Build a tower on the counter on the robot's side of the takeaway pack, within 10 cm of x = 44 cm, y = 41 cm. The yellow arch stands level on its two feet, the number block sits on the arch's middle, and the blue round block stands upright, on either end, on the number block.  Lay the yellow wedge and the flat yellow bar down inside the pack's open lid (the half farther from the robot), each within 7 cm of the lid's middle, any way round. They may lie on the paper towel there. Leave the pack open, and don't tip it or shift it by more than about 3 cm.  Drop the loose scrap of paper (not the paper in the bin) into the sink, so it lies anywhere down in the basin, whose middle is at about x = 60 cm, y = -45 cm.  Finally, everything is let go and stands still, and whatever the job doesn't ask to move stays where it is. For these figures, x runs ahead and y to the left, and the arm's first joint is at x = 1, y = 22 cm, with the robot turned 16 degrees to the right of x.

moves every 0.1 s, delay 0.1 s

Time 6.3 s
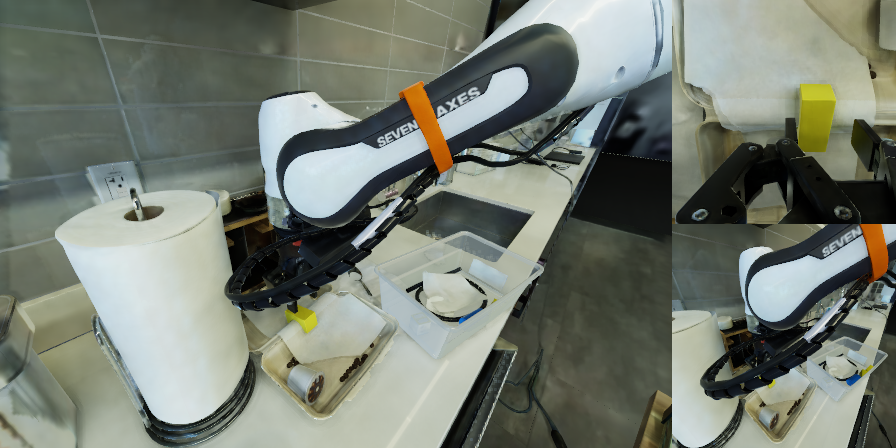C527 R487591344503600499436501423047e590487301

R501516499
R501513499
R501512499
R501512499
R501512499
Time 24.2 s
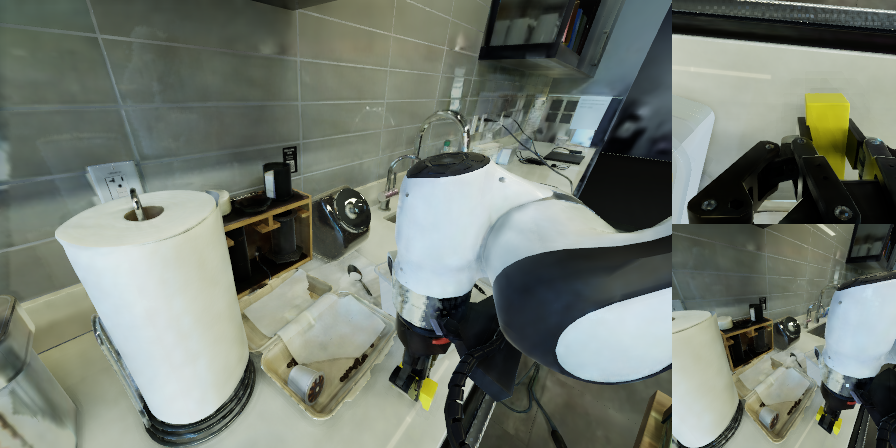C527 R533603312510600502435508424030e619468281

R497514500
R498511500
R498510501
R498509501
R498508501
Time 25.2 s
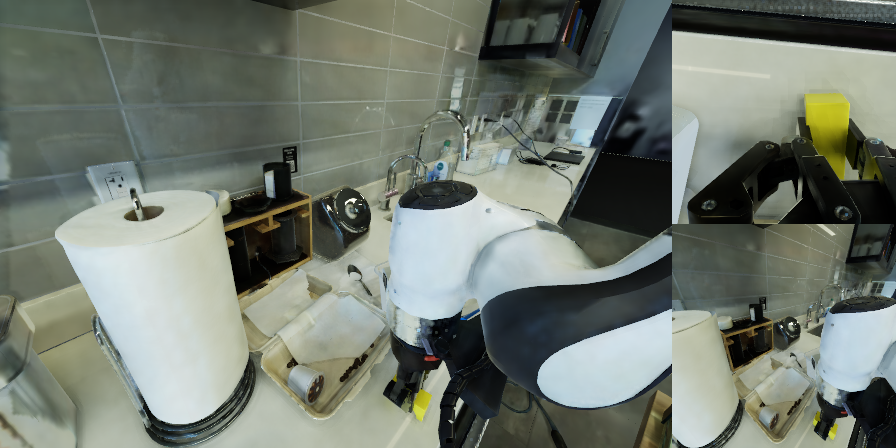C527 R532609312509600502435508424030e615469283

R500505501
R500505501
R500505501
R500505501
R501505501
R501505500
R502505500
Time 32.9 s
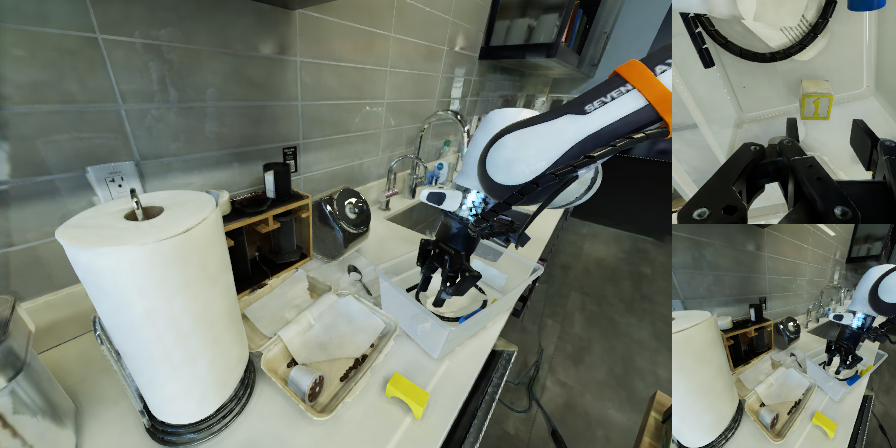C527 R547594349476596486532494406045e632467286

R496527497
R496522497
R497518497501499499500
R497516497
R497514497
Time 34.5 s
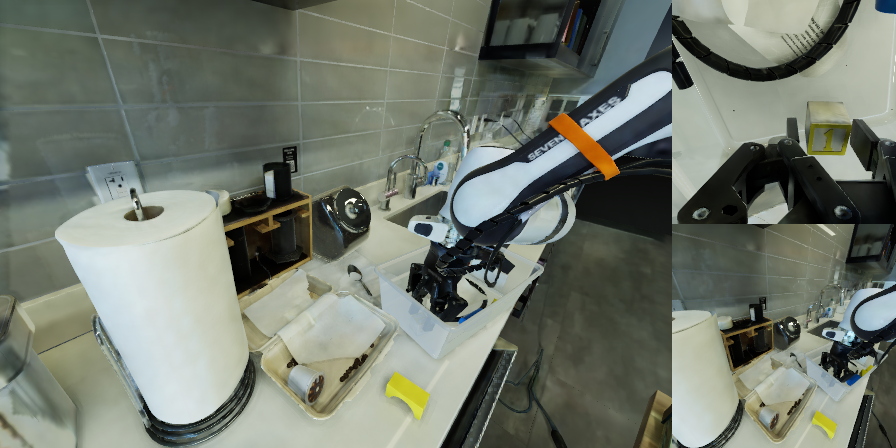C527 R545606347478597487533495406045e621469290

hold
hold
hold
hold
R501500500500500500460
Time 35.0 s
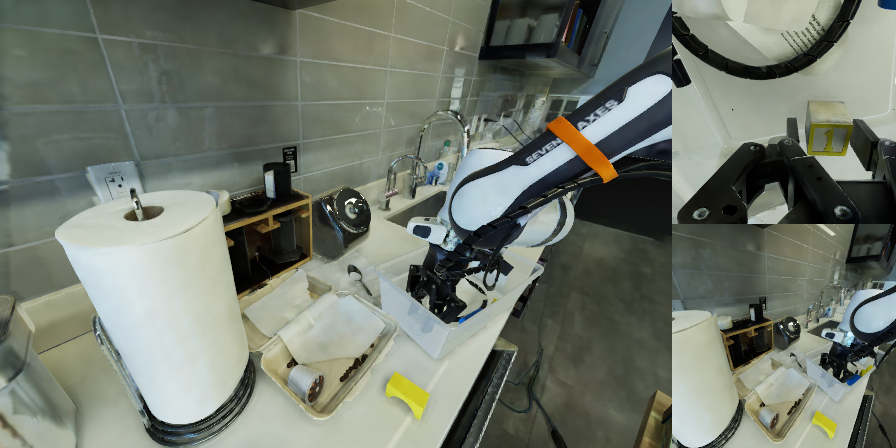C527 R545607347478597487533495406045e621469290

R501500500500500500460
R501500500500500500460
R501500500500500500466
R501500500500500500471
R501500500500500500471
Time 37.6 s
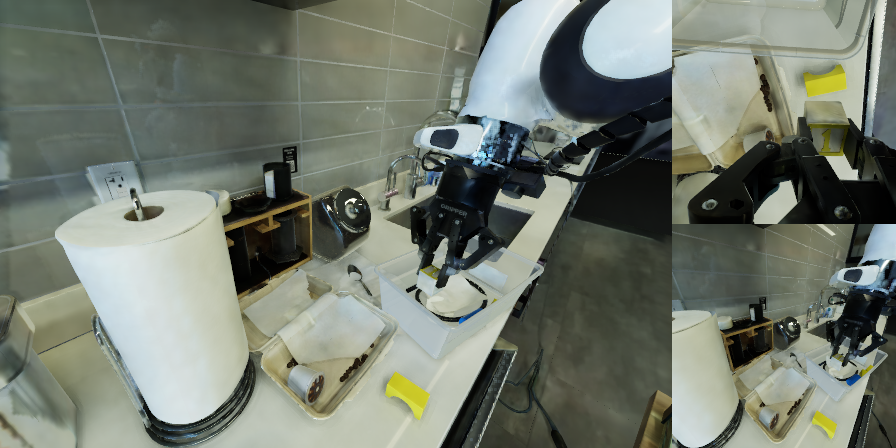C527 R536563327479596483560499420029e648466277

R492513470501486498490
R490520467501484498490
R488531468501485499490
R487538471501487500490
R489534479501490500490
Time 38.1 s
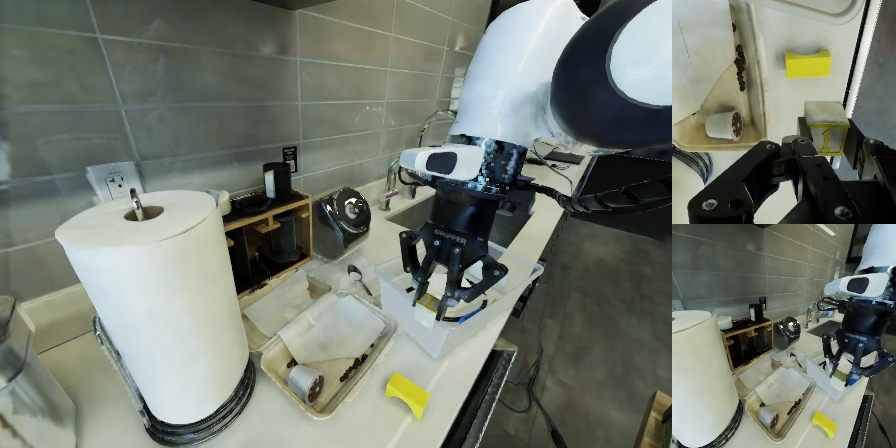C527 R532570315483597481574500433029e644466278

R493536487500494500490
R495536493500496500490
R496537496
R497538498
R497537498
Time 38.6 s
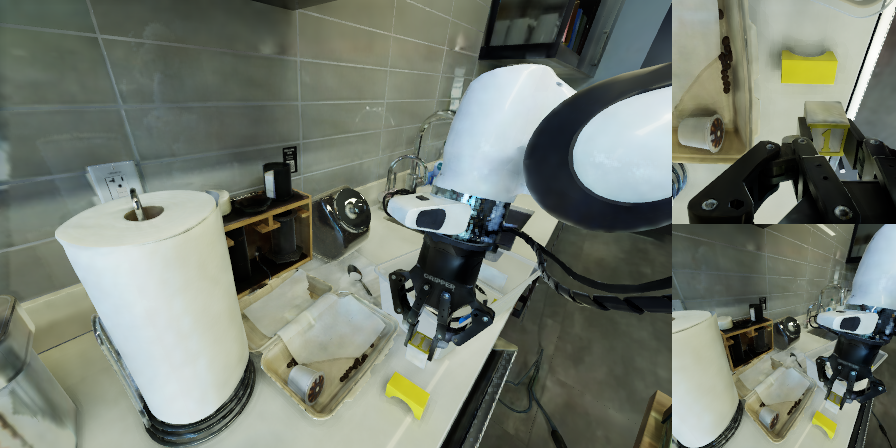C527 R531584312484597481578500438029e637466279

R497534499
R498526499
R498522499
R497518499
R497516499
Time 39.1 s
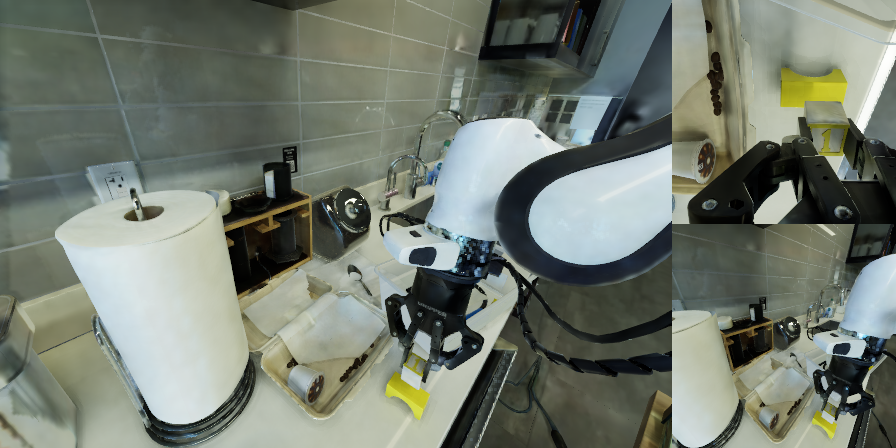C527 R531594312485597481578500438029e631466281

R497512499
R498511499
R498510499
R498510499
R498511500
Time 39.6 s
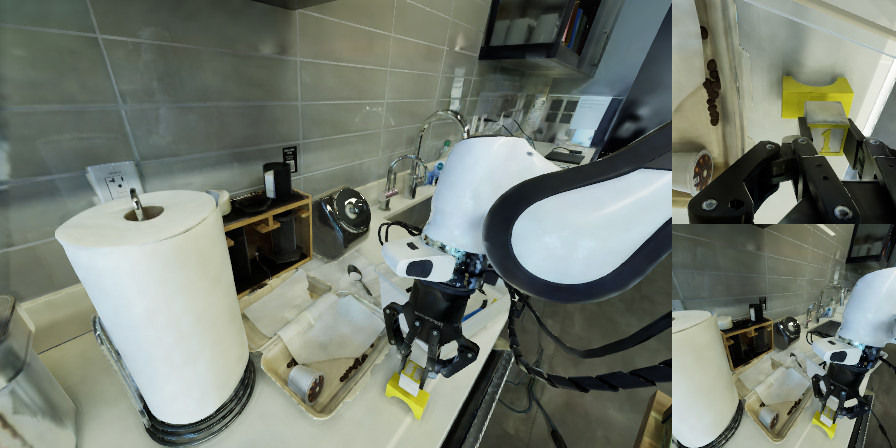C527 R531598312485597480578500438029e627467282

R498511500
R498508499
R498505499
R498503498
R498501498
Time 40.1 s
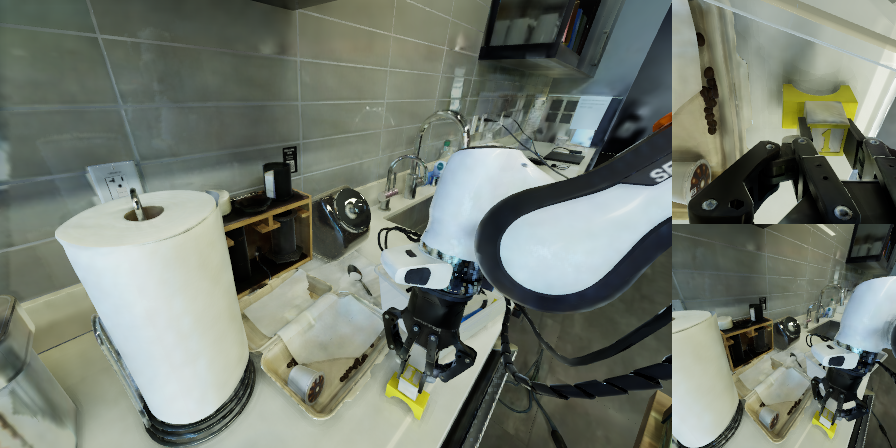C527 R531600312485597480578500438029e625467282

R498501498
R498501499
hold
hold
hold
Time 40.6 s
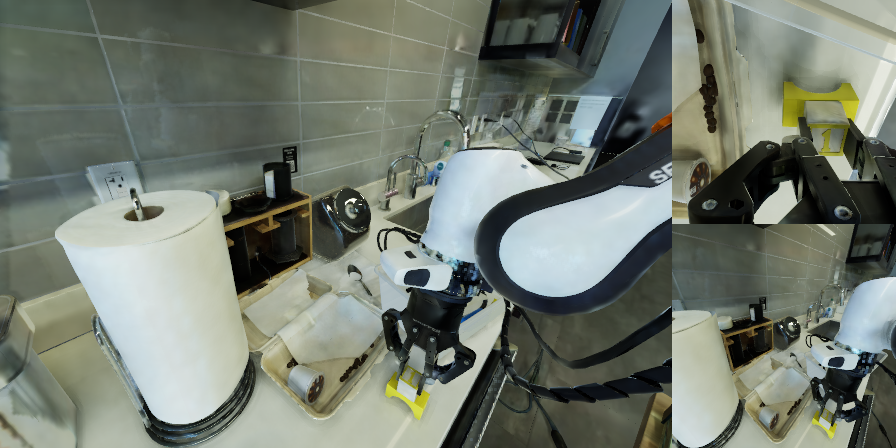C527 R530600312484597480578500438029e625467282

hold
R500500500500500500517
R500500500500500500517
R500500500500500500517
R500500500500500500510
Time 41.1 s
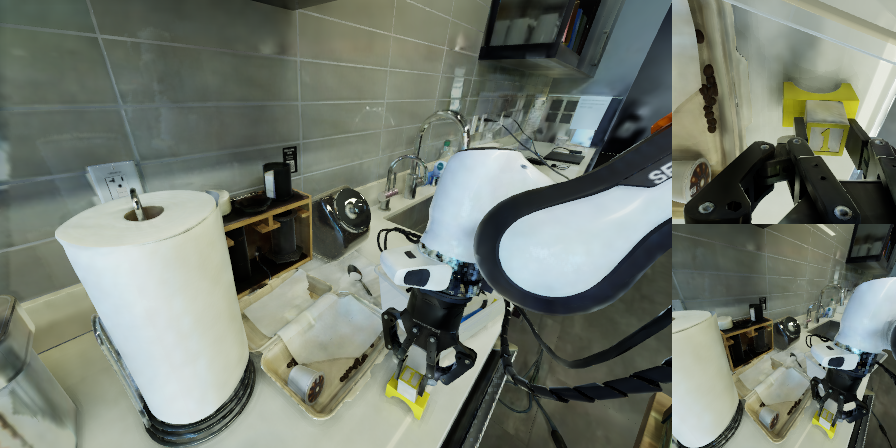C527 R530601312484597480578500438039e625467282

hold
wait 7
R501489503
R503478505
R509463510500501498500
R516451515499501496500
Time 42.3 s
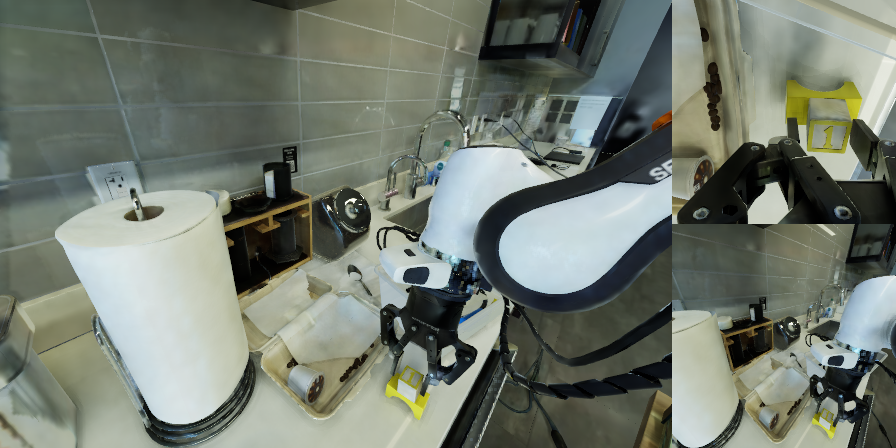C527 R530599312484597480579501438045e626467282

R525440522498503494500
R531435527498504493500
R539438533498506491500
R544444538498506489500
R545459539499506488500
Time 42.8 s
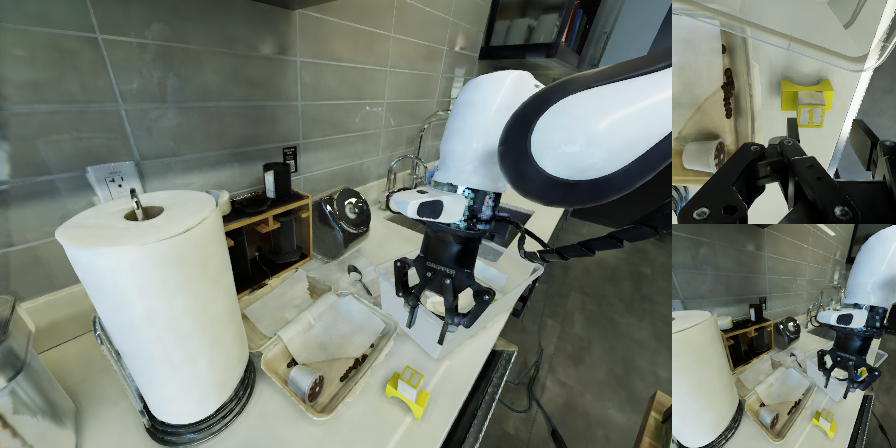C527 R537580321488597478578495437045e638466281

R544473539499506488500
R541483536499506488500
R540492536499506488500
R540497537499505488500
R540500539499504488500
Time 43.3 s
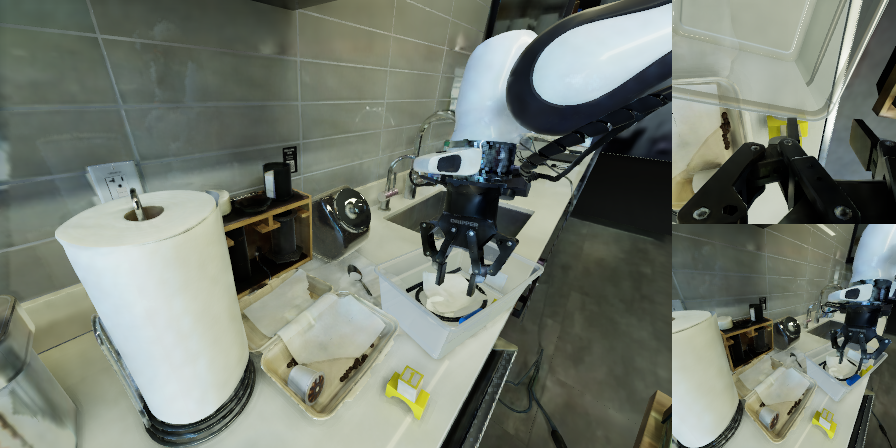C527 R550571334496597475573486433045e643466280

R531501531500503490500
R531502532500502490500
R533502533499502490500
R538503538499503489500
R531502532499502490500
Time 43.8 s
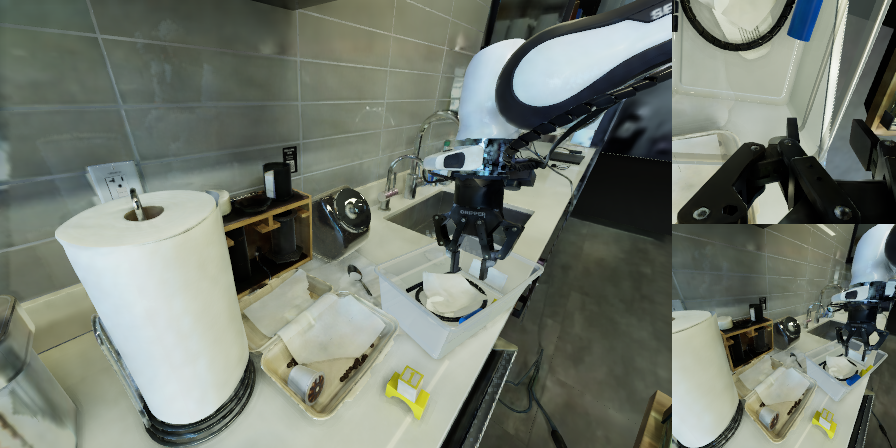C527 R562572345502597474568479430045e640466283

R532502533499502490500
R534502534499502489500
R538502538498502488500
R532501531498502490500
R533501532498502490500
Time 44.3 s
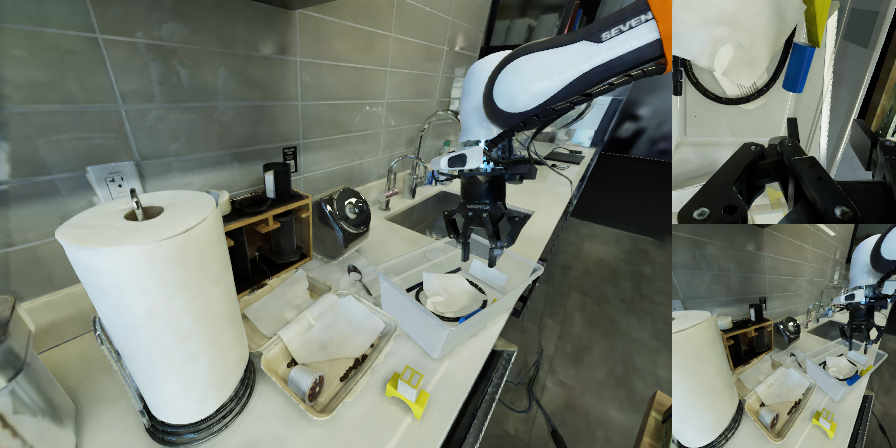C527 R571574355508596472565474428045e636466286

R535501534498502489500
R539501538498502488500
R532500531499502490500
R533503531499502490500
R535506531498502489500
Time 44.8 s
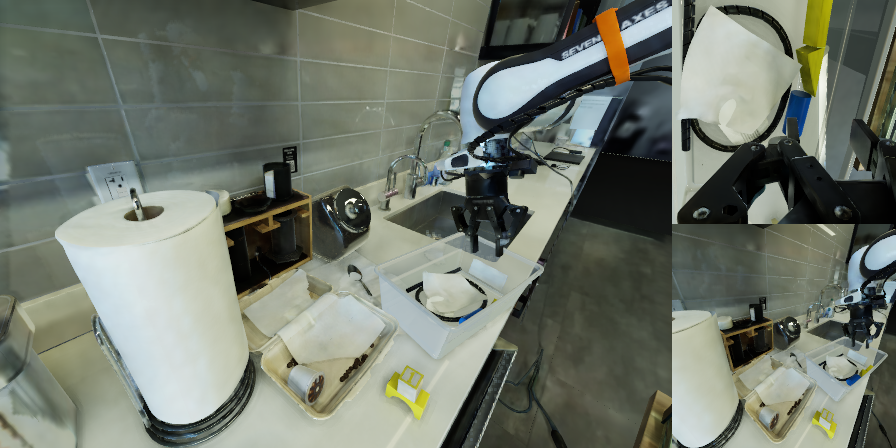C527 R581575366514594470560468427045e630468291

R535506530498502489500
R536513527498502490500
R533518522498502491500
R529518517498502491500
R522519511499501493500
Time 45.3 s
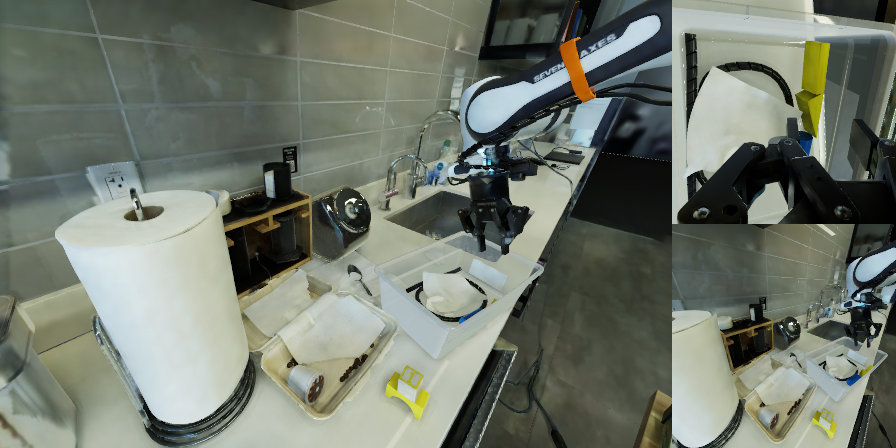C527 R591581373519592467556462426045e625469296

R516518508500500494500
R513516505501500496500
R511514503501500496500
R512513501501500497500
R512512500
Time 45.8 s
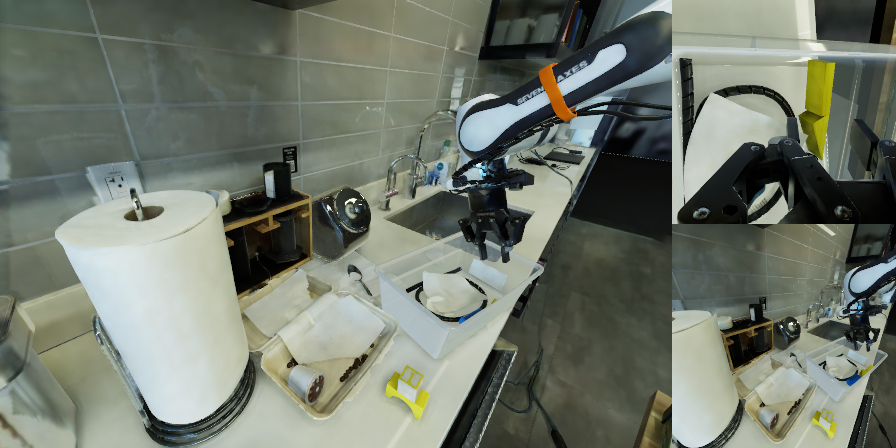C527 R593586374522592466554460426045e622471298

R512511500
R512511500
R511510500
R510508500
R509505500
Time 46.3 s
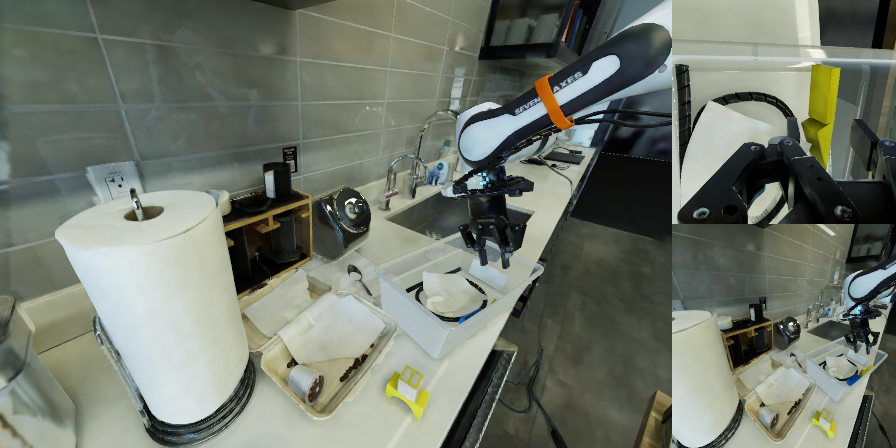C527 R594590374523592467554460426045e621471299

R509503501
R508502501
R508502501
R508502501
R508501501
R506501501
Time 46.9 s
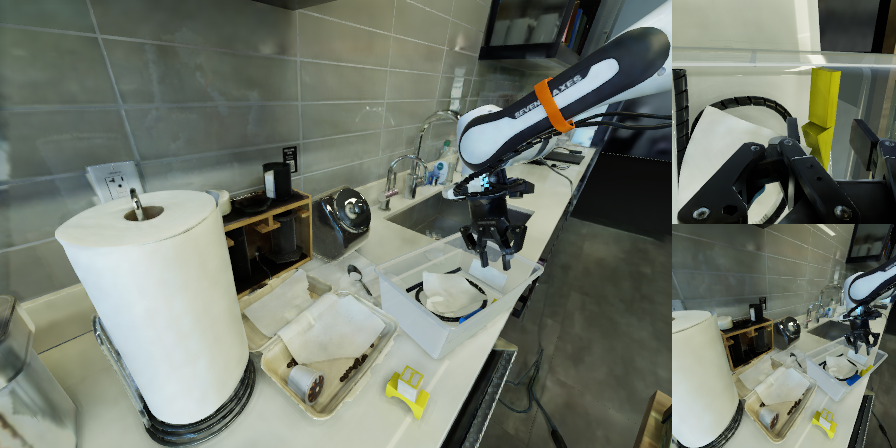C527 R595591374523591467554460426045e621471299

R503500500
hold
hold
hold
hold
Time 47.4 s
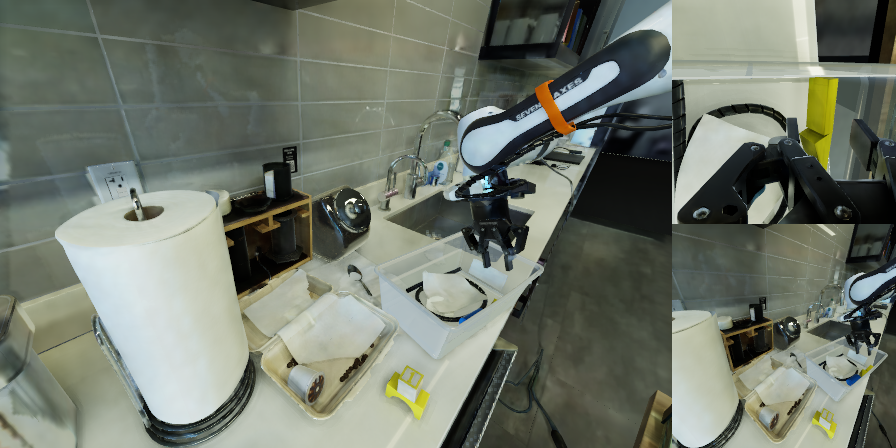C527 R597591374524591467554459426045e621471299

hold
hold
R502506494500501500487
R504513489500502500487
R506520484500502500490
R507523482
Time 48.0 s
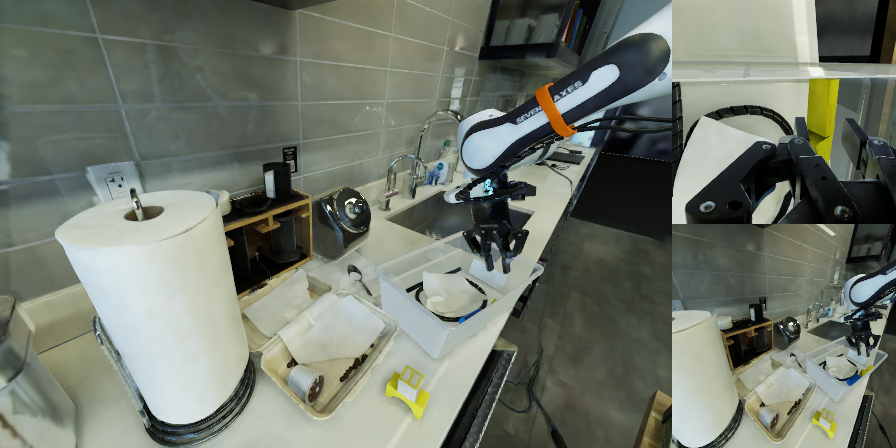C527 R597593373524591467553459426033e621471299

R506522485
R505519488
R503516492
R502514495
R501513497
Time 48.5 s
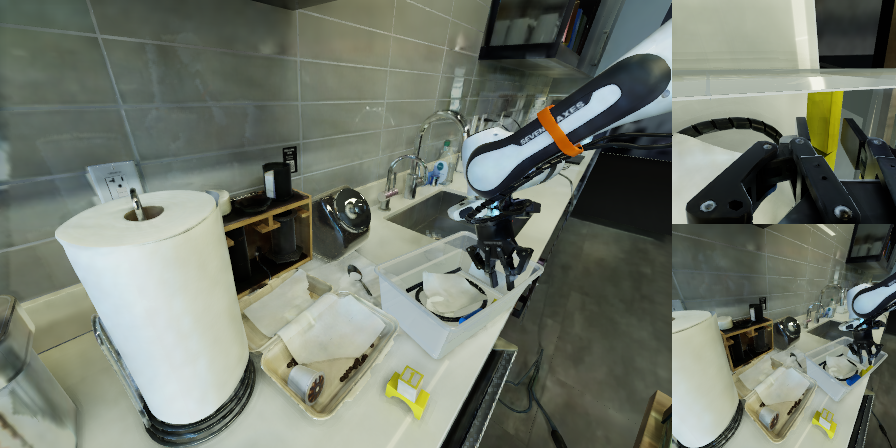C527 R599601369524591467553459426032e621471299

R500513498
R500512499
R500511499
R499509500
R498506501
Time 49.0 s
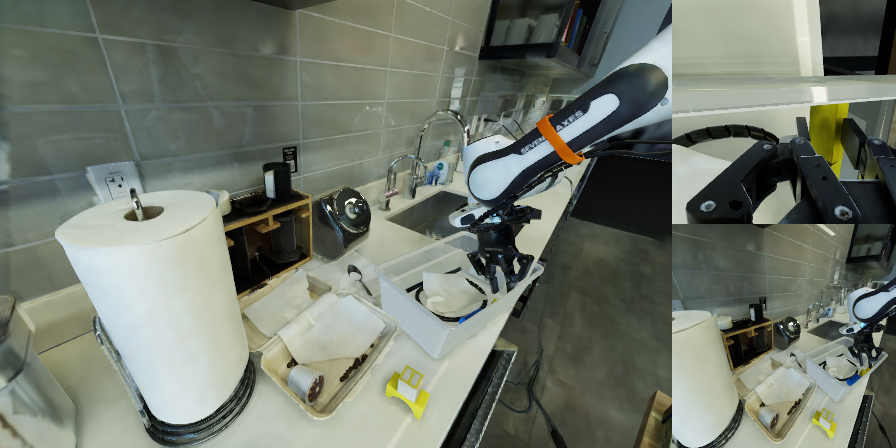C527 R600604368524591468553459426032e621472300

R496504503
R495504505
R493503507
R492503509
R492503510
R492503509
R493500508
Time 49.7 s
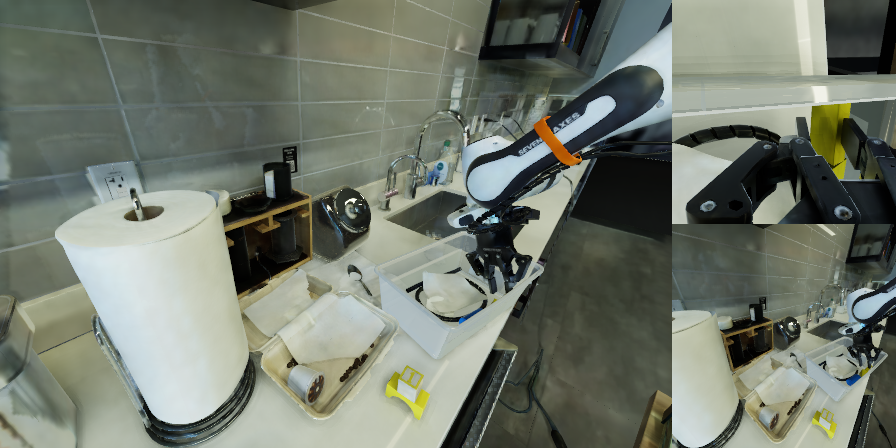C527 R600605368524592468553460426032e620472300

R494496506
R496492504
R497487502
R500483497
R503479492
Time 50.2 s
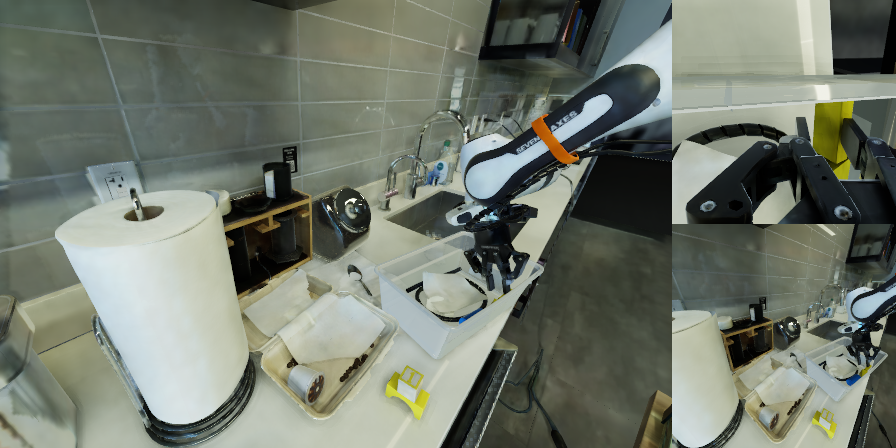C527 R599604370524592469553461425032e620472300

R503481492
R503485494
R503490494
R504493494
R504495494
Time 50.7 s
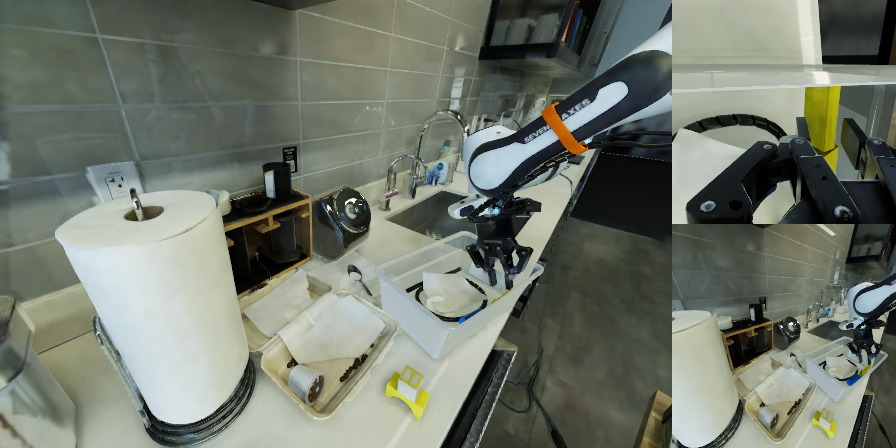C527 R599600369523592468553461425032e622471299

R504495495
R503496496
R502496498
R501498499
hold
